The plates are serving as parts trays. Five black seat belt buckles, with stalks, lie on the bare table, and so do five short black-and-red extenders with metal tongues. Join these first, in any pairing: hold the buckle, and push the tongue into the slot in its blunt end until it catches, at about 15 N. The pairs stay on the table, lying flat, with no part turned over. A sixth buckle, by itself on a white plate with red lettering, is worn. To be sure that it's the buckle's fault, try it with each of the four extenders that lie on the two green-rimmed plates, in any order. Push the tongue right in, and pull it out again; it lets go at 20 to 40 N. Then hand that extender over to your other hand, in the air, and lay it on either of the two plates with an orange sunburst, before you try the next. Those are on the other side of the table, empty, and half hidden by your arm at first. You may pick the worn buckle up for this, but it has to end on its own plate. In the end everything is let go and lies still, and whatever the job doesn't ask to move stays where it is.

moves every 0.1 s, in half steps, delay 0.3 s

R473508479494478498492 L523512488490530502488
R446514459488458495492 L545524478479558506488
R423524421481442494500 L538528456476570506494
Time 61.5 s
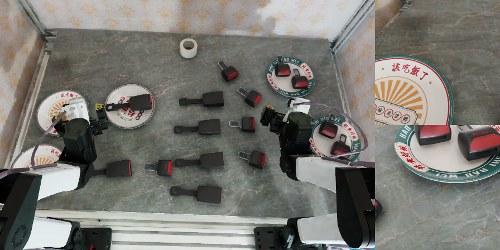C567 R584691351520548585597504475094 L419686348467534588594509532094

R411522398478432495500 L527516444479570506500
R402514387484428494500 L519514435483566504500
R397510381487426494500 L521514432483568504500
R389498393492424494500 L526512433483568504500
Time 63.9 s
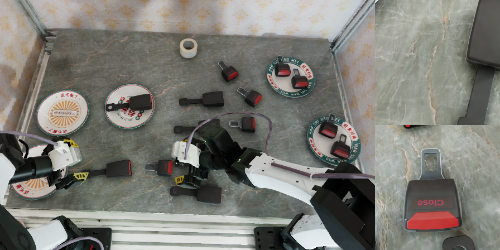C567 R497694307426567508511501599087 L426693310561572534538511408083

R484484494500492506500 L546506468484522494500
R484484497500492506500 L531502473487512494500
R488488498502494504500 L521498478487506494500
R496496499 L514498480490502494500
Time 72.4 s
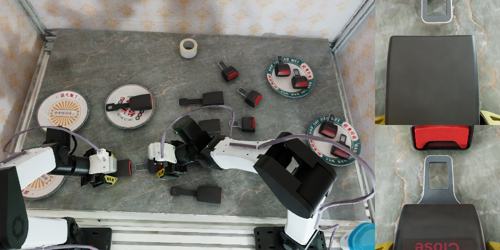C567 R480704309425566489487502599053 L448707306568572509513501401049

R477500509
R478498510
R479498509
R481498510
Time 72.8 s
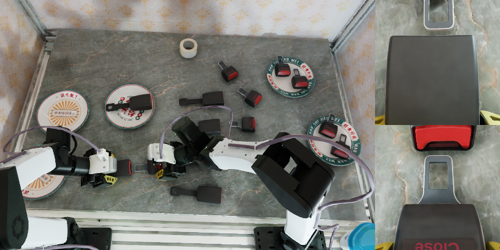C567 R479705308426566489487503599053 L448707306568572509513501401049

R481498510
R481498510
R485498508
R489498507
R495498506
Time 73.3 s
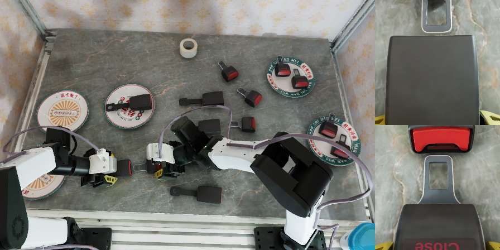C567 R478705309425566489487502599053 L448707306568572509513501401049

R496498505
hold
hold
hold
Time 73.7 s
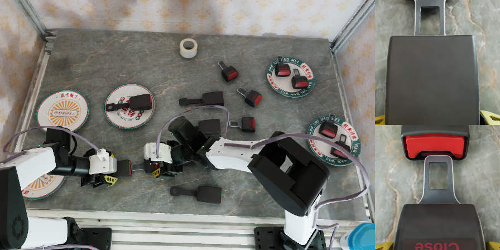C567 R477705309425566490487500599053 L448707305568572509513501401049

hold
R505494504500502500490
R509490508503502500490
R509494502
R508496494501502498490
R502498491
R499498489500498500490
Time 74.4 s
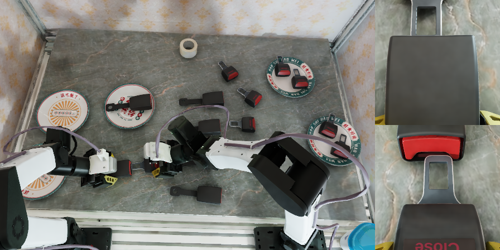C567 R476705310425566491488500599053 L448707305568572509513501401049

R501496490
R504496493
R504496495
R504496495
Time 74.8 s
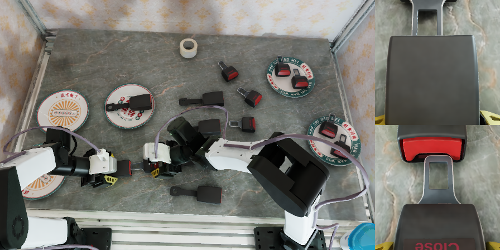C567 R476705309426566491488500599053 L448707305568572509513501401049

R504496495
R504496495
R504496495
R504498495
R504498495
R504498495
R504498495
R504498495
R504498495
R500496497498500499490
R497496497498502499490
R491496495
R482494493500498500490
R457478489503496508490 L511492499501502493490
R431460491507492516490 L521484500502504486490
R414442487508488525490 L533476499503504479490
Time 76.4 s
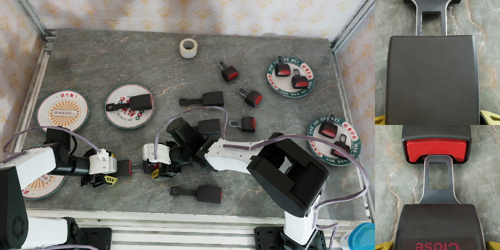C567 R475705308426566490487500599053 L448707305568572509513501401049

R402428485510484532490 L538468501503504471490
R402418485512480539490 L542462507509504468490
R394404483514476546490 L549456507508504462490
R393396480515474550490 L553450506508506460490
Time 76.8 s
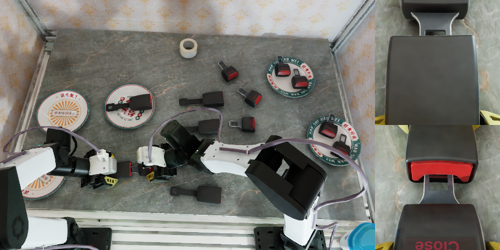C567 R472703306426566491486499599053 L448707304569572508512499401049

R399396480514474551490 L552452507510506461490
R395388476514472554490 L554448507509506458490
R390382475516470555490 L559444505509506455490
R420424489510482538490 L538464508508504472490
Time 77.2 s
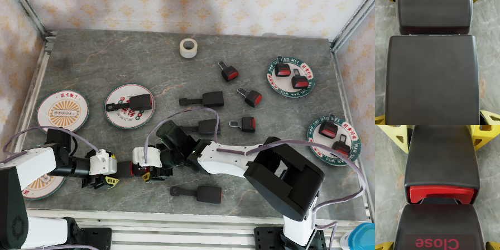C567 R469702306425565490485498599053 L449706304572569507512498401049

R449466504504492520490 L515486510508502488490
R475494510501498508490 L501498511506500500490
R501520517497506495490 L484512513505498512490
R507526516495506493490 L481514513504498514490
R514532517493508489490 L478516513504498517490
R512532513493506489490 L480516512505500515490
R511532512495506490490 L480516512505500515490
R510530513495506490490 L481516513505500515490
R511530512495506490490 L481516513505498515490
R510530513495506490490 L480516512505498515490
R510530513495506490490 L481514513505500515490
R511528512495506490490 L482512511504500514490
R512524510497506492490 L485510511504500511490
R516522509497504492490 L489506509503500508490
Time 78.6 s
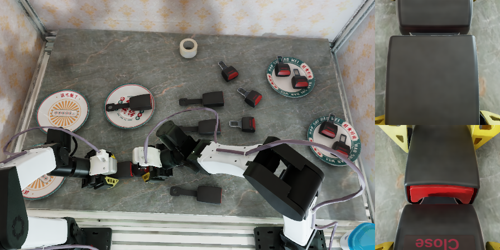C567 R469702306425565490486499599053 L449706304571570508512498401049

R515518507498504490490 L491506508502500507490
R515518507499504492490 L491506508502500507490
R509514502500502494490 L491506508502500507490
R509514502500502494490 L492506506502500507490
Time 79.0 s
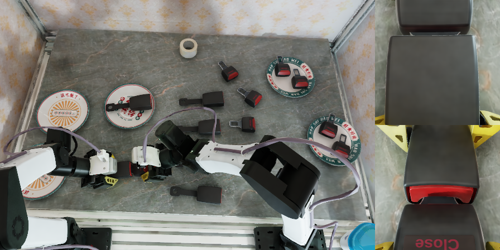C567 R469703306425565490486500599053 L448707305569572508512500401049

R509514502500502494490 L492504506502498507490
R509512502500502494490 L492506506502498507490
R509512502500502494490 L492506506502498507490
R509512502500502494490 L492506506502498507490
R507512501500502494490 L492506506502498507490
R507512501500502494490 L490506505502498507490
R507512501500502494490 L490506505502498507490
R507512501500502494490 L492506506502500507490
R507510501 L492506506502500507490
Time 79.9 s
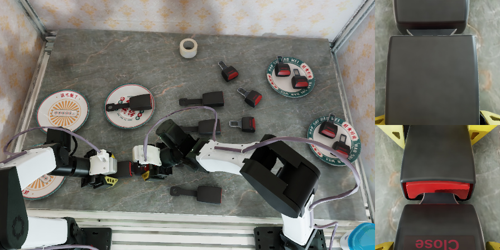C567 R469703307425566490486500599053 L448707305569572508512500401049

R507510501 L492504506502498507490
R507510501 L492506506502498507490
R507510501 L492506506502500507490
R507508501 L492506506502498507490
R507508501 L492506506502498507490
R507508501 L492506506502498507490
R506508500 L492506506502498507490
R506508500 L492506506502500507490
R507508501 L492506506502500507490
R507508501 L492506506502498507490
R507508501 L492506506502498507490
R506508500 L492506506502498507490
R496494499500500503490 L500498503501500498490
R483480499503496508490 L511490499501502493490
R483480499503496508534 L510490501501502493534
R484480500503496508534 L510490501501500493534
R481476497502496510528 L510490501501500493528
R467458490502490520500 L517482501502500486500
R465458486502490520500 L517482501502500486500
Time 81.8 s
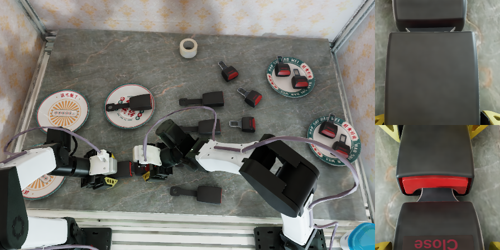C567 R470706308428568491488500599071 L447708305567574508512500401067

R465458486502490520500 L517482501502500486500
R466460487502490520500 L517482501502500486500
R477438483498492514500 L521452481490500484500
R491416482495494509500 L522422461479500482500
R506378502500502516500 L521390476483494483500
R517342523508510525500 L518376494492486485500
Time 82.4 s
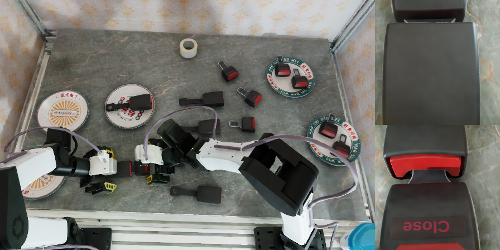C567 R471707309429570492489500599085 L447708304567574507512499401081

R556352545510522525489 L540398481498484487500
R604392554507532519489 L561424460498484490500
R638446554501538508494 L589454442496492489500
R643472554497540503500 L603476435495494488500
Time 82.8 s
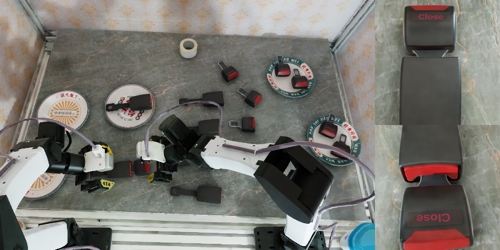C567 R475696310429570494493501600083 L448694304568573510515500401081

R625466572500542506500 L611488450497498485500
R611454592505544510500 L617484468503500484500
R604452607508546509500 L628474488507504482500
R602456611509546508500 L638462499510506479500
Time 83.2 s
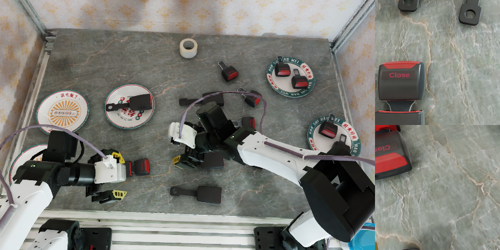C567 R498692320430571510517503599075 L461686294570571511512503401081

R603454614509546508500 L645468500508512481500
R601448622510548506500 L650478497504516483500
R596446634510550506500 L654476523507514482500
R593454640509552505500 L659458554514508478500
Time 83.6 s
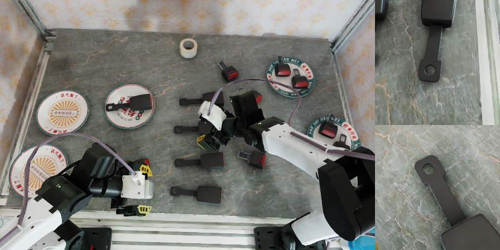C567 R519692337438573527544504590075 L481684285574567503500504400081

R582464644507550504500 L637472561515504476500
R573464649507548504500 L611502545513504482500
R555452660516540506500 L564530518505504491500
R546440668525536508500 L537538503501502498500
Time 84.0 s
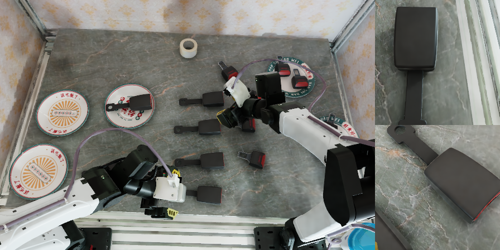C567 R538689356450575544568503573075 L500689285573568492489499401081

R528458642525526508500 L529510503504502493500
R513480614523516507500 L525498505505500491500
R499512562513508506500 L522492505505500491500
R491524532509502505500 L520494504506500492500
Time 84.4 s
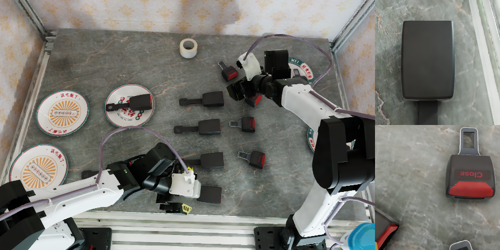C567 R548689380462574555583500556075 L507695287572569489488498401081

R489500525510500506500 L519496503505502494500
R488476527518498507500 L517496501505502494500
R487466528520498507500 L513496503502500494500
R487464528520498507500 L510496503
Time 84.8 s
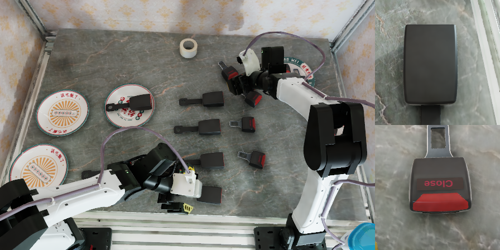C567 R551697385466577554586502551075 L508695287573568490488499401081

R487464528518498507500 L506496502
R486464525518498507500
R486466525518496507500
R487470521516496506500
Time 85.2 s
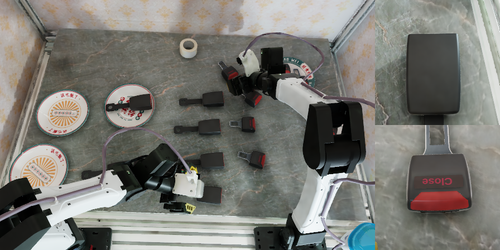C567 R551697386467577554586501551075 L510695287574566491487501401081

R489474517512496505500
R489480509507496504500 L498504499
R492486503505498504500
R493490502
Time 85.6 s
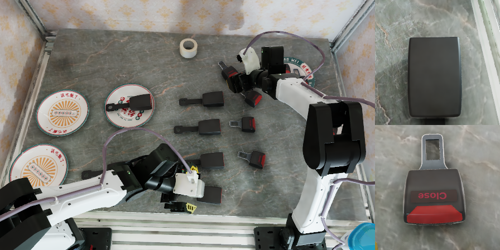C567 R550695388466574558586500551075 L511694288575566491488501401081

R497492500
R500494500
R501496498
R501496498
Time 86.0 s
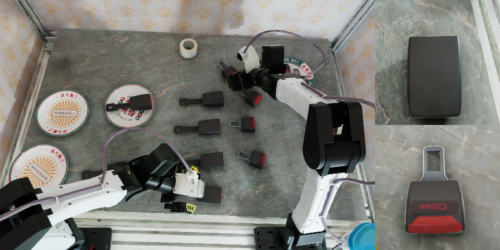C567 R549694389464572560586500551075 L511695288575566491488501401081

R500496497
R501496498
R501496498
R501496498
R500496497
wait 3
R498494506503498500500 L506500505503498497500
R495490515506496500500 L513500509504498495500
R493496518506496500500 L516508506
R493502520506496500500 L514514502501500498500
R494498529508498499500 L519504508505498494500
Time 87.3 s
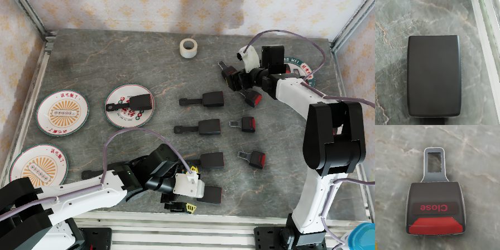C567 R549694389464572560586500551075 L511695288575566491488501401081

R493494536511498499500 L525492516506494490500
R489514543510498501500 L532504514506496490500
R482538545506498500500 L536522507504498493500
R479564540 L534536500501500498500
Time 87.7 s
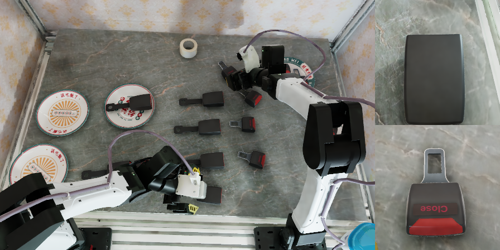C567 R549693390464571560586500552075 L513698288575566492488501401081

R477580533 L533534499
R479578519494496498500 L524522499501500498500
R483568514494498498500 L517518499501502498500
R488548514 L513504503
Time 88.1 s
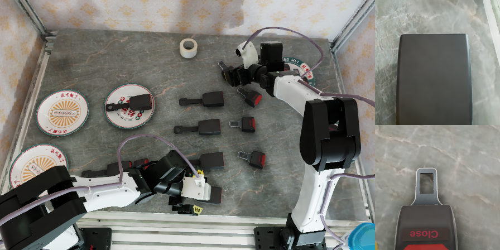C567 R548695394463569562585499552075 L516704287574567491488500401081

R490536515 L510496506
R491530516 L509496505
R491530516 L507496504
R491530513 L507496504
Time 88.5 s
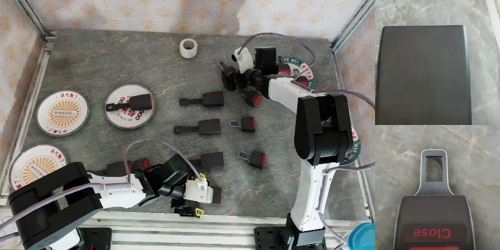C567 R547702394463571560585500553075 L517708286574567491487500401081

R492528509 L507496504
R497518503 L506496505
R502506504 L506496505
R505498507 L506496505
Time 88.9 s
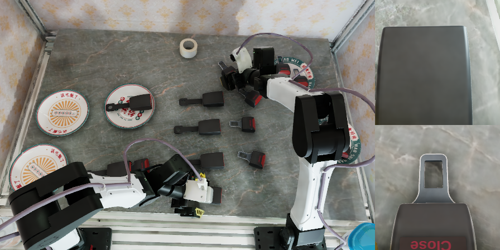C567 R546704395462571560585500553075 L517708286574567491487500401081

R505498504 L505496504
R504500501 L503496503
R504504498 L502496501
R504504498 L502496501
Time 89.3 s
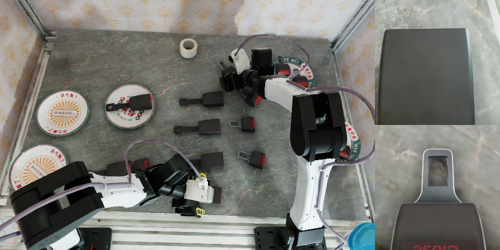C567 R545705396462571560585500553075 L518708286574567491487500401081

R503504497
R503504497
R503504497
R503504497
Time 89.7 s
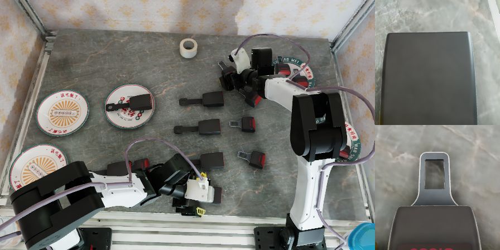C567 R545705396463571560585499553075 L518708286574566491487501401081

R503504497
R501504498
R501504498
R501504498497500500460 L500498500500500500460
R500504497497500500460 L502498501500500500460
R500502497497500500460 L502498501501500498460
